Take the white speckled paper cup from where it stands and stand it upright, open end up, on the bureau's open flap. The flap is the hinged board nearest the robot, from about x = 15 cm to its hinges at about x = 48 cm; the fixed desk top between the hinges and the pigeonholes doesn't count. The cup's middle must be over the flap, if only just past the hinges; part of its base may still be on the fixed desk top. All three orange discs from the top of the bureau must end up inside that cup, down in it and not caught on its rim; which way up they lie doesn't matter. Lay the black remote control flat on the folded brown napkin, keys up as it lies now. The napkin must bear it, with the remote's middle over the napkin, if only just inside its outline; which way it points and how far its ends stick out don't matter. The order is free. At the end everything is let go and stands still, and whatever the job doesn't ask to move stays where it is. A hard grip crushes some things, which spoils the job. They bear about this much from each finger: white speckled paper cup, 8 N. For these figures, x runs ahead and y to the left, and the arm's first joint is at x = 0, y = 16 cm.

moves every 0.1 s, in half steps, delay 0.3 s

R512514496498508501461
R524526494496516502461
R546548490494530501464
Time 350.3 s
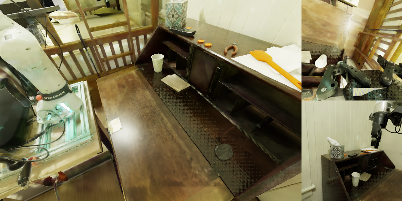C546 R431528461485597521433474570088e362457356

R565562487493542499474
R561556487493538499484
R562560484492540497495
R564562485492542497500
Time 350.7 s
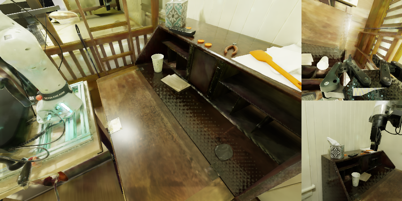C546 R434531461485597521439474575059e363457357

R558552486492538497500
R562558484492540497500
R566562484492544497500
R559554488491538496500
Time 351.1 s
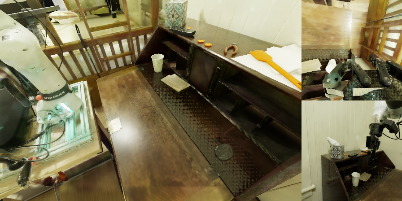C546 R442540459488597521455476586048e366456360

R562558486491540496500
R564560485492542497500
R558552486494538496500
R562558484494540496500
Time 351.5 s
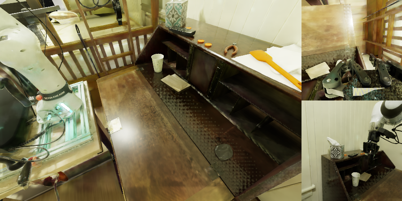C546 R450549457491598520472479594049e369456364

R566562484494544496500
R558554486494538496500
R562558486494540496500
R567562486494542496500
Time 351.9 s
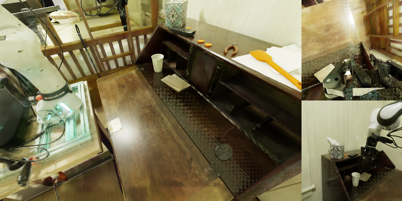C546 R458557455494598519490481598049e374455367

R559554488495538496500
R561560487496540497500
R564562485496544497500
R558554486496538497500
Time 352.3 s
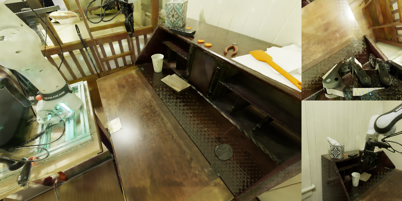C546 R465565453498598517507483598049e379456370

R561558487496540497500
R566560489496542497500
R561550491498538496500
R564552494498538496500
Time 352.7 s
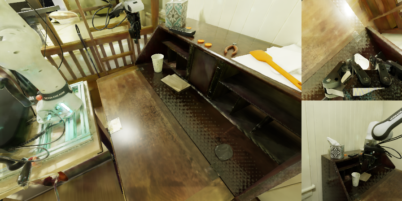C546 R473574451501599516526484595049e387457374

R564548494498536496500
R563544495498534496500
R555536497498528496500
R550530497501524497500
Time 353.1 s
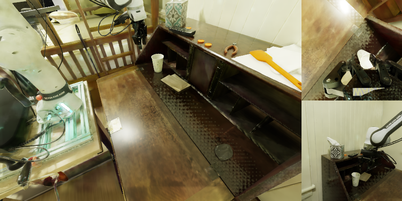C546 R480583448505599514545485588049e394459377

R546524497501522497500
R541518497501518497500
R537516497500516496500
R535514498498514496500
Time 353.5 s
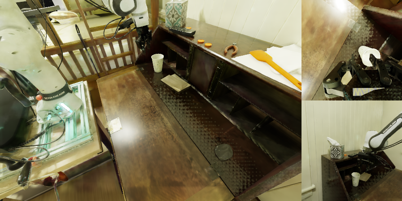C546 R486589447507599514556485582049e400461379

R532512497498514496500
R533512499498514496500
R531512500500512496500
R527508500501510497500
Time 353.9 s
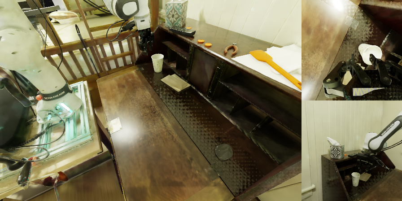C546 R489592446508599513561485578049e403462380

R523504502501506497500
R519500502
R517498503
R517498503
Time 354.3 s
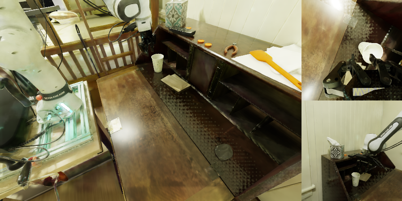C546 R491594446509599513564485575049e405463381

R517498503
R514498502
R509500500
R504500500
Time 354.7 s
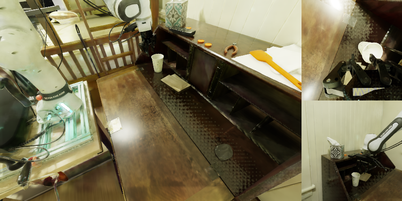C546 R492594446509599513565484574049e406463381

hold
hold
hold
hold
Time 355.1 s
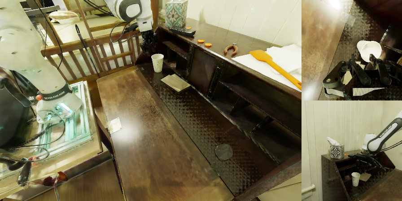C546 R493594446510599513566484574049e407464381

R506520504
R513540507
R519562511
R522576513
R521574514
R516564514
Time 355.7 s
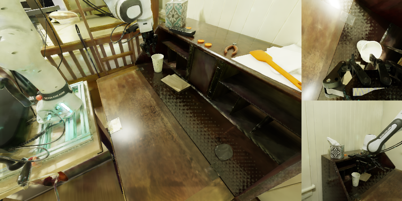C546 R494595446510599513565484574049e407464382

R512554514
R509546513
R505528511
R505516509
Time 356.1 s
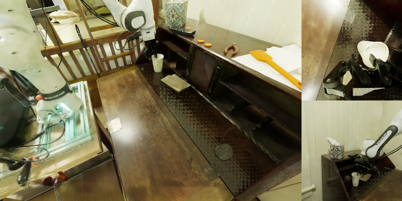C546 R496606447510599513566484574049e415469385

R503504505499500498460
R503498505499500498460
R500498504499500498462
R499498503500500500472
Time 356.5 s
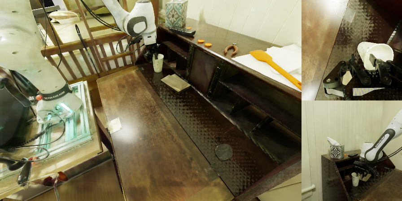C546 R497612448510599513566484574047e419472387

R498500501500500500483
R498500501500502500493
R503498505504502495500
R508498512509500491500
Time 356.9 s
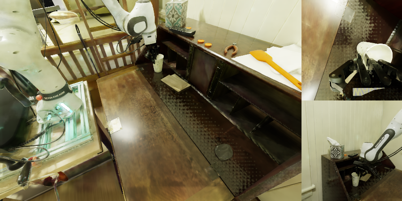C546 R497611449510599513565484574011e419472388

R513494516515500486500
R512494519519500484500
R508486516520500486500
R506478515519500488500
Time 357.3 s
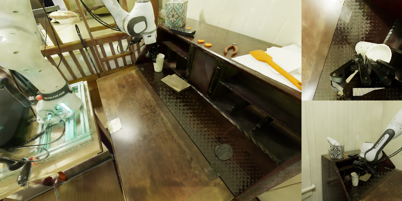C546 R499611450514598515565480573008e419472388

R495462496514498493500
R485450476507496496500
R467456445
R450466420501496502500
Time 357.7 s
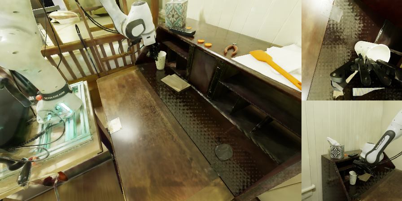C546 R502609454521595522564469570008e419473388

R440478414
R433486404496496502500
R431490400
R436490409
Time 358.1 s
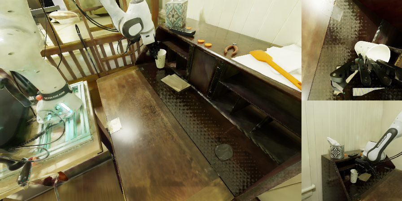C546 R501605450522594525564466569008e417470384

R435488408498496501500
R435488403
R439488408496496500500
R437490404495496498500
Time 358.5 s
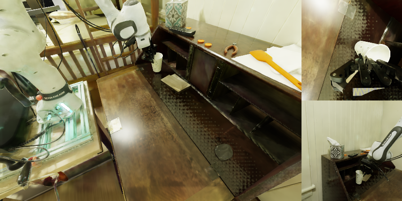C546 R494605438521595525565468569008e412466379

R437492402495496498500
R439492408495496498500
R439492403495494498500
R441490407493494499500
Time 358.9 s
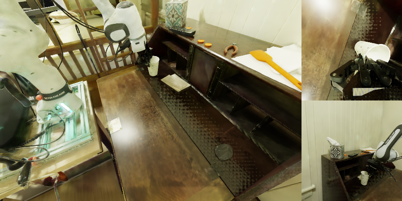C546 R488605427519595524565469569008e406462375

R442490413493494499500
R452490432496496500500
R455492442
R458492449
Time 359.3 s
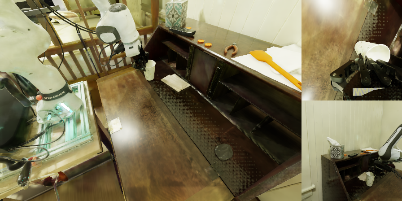C546 R481606416520595523565470569008e400460374

R460492453499494503500
R464492456497494504500
R468492460498494501500
R472492463
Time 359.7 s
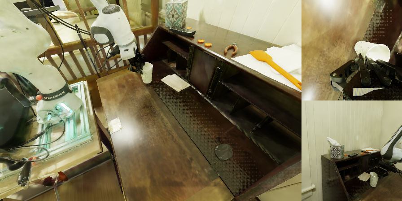C546 R477606409520596522565470570008e395459374

R470494464
R471494465
R472494467
R476494474
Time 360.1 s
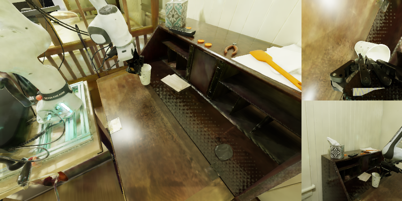C546 R475606405520596521565471570008e393458374

R478492480
R479492486
R480494488
R480494488
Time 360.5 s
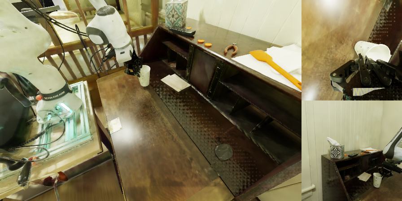C546 R474606403520596521565471570008e392458373

R481494489
R486494489
R491494491
R495496494
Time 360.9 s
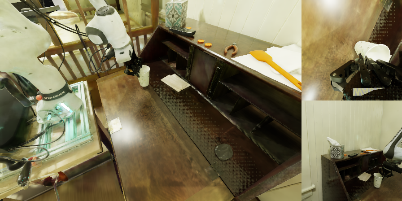C546 R473606402519596521565471571008e391458373

R498498496
hold
hold
R502504504
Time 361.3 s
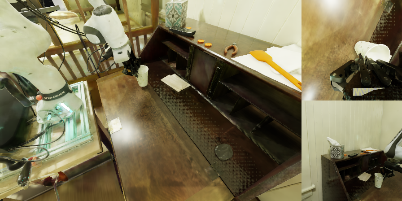C546 R471605401519596522564471572008e388457374

R502504504
R502504504
R503504501
R503504501
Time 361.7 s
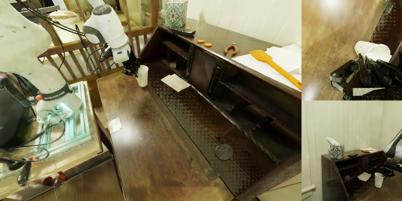C546 R471605401519596522563471572008e387457374

R503504501
R503504501
R503504501
R504502503
R504502503
R505500502
R505500502
R505498502
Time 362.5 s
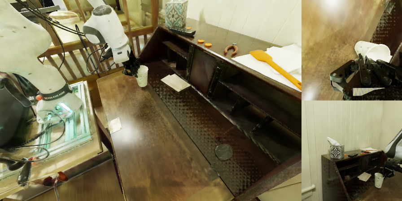C546 R471605401519596522563472572008e388457374

R504498500
hold
hold
hold
hold
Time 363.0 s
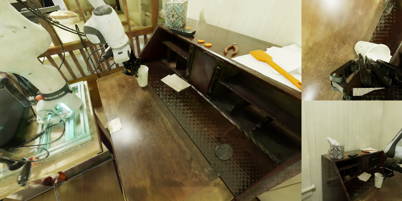C546 R471605401519596522563471572008e388457374

R500510500
R503520501
R501530502
R503536505
R502538508
R504538512
R502526513
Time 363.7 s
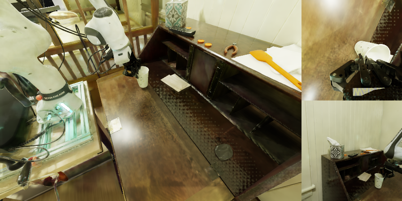C546 R472607400519596521564471571008e391458373

R501516511
R500508509498498501540
R500502509497498499540
R499500507497498499540
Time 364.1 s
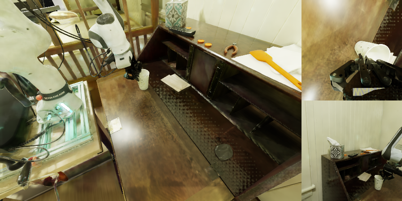C546 R472612400518596522565472571008e398459373

R498498505497498499532
R491474496500500500522
R484450486500500500513
R475406473498502501500
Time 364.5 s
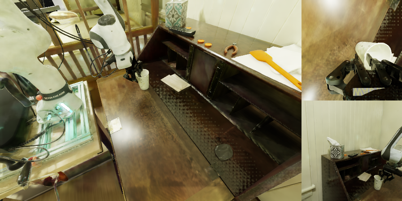C546 R472612401518596522564472571035e399459373

R462366465497502504500
R471338474494504505535
R484324481490506507535
R515342503488508508532
